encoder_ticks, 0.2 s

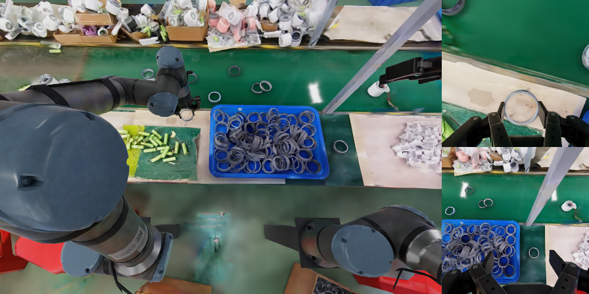R joints -71 -54 -113 -79 82 15, 373 -405 407, 44 0 -90, 2 -100 1, 88. L joints -97 -109 -114 -46 90 -22, 505 159 36, 0 1 -100, 26 -97 -1, 56. Camera 67 8 756, 37 0 -93, 0 -100 0
1241,1429,768,1154,2981,2221,88,949,805,746,1519,3075,1797,56

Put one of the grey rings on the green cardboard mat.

1241,1429,768,1154,2981,2221,88,949,799,742,1527,3074,1797,16
